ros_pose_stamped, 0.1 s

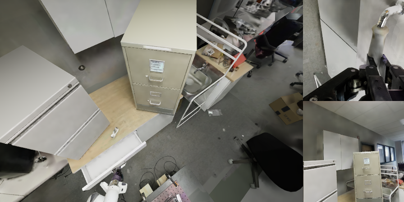R 482 185 -78, 56 -34 -75, 81 7 58, 12. Camera 284 -8 1178, 42 -28 -86, -55 -83 0
pose: {position: {x: 0.4818, y: 0.1851, z: -0.0784}, orientation: {x: 0.677, y: 0.647, z: 0.091, w: 0.339}}
gripper: {position: 0.0119}

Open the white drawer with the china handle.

pose: {position: {x: 0.4413, y: 0.1845, z: -0.0849}, orientation: {x: 0.685, y: 0.655, z: 0.081, w: 0.309}}
gripper: {position: 0.0004}
